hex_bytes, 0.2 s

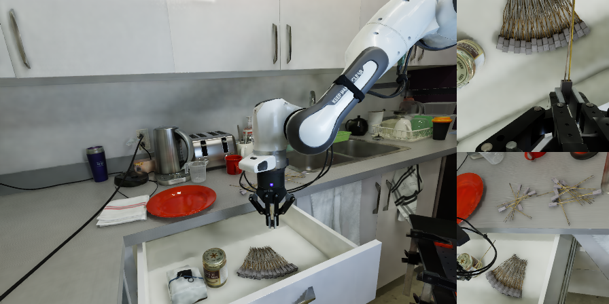R 101 358 558, -1 100 -7, 99 0 -15, 11. Camera 383, -2 24 97, 100 7 0

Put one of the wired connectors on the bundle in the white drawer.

83A7F99AF7F37EC814FFD
